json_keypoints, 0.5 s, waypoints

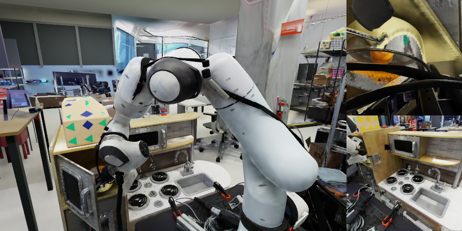R 507 457 247, 53 57 -63, -80 59 -14, 9. Camera -315 433 769, 88 -40 -26, -41 -91 0
{"arm": {"points": [443.6, 389.2, 322.3, 518.9, 448.6, 248.7, 495.6, 465.7, 244.5]}}

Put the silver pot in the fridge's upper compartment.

{"arm": {"points": [442.5, 396.4, 319.0, 513.7, 457.5, 243.4, 497.8, 469.3, 240.7]}}
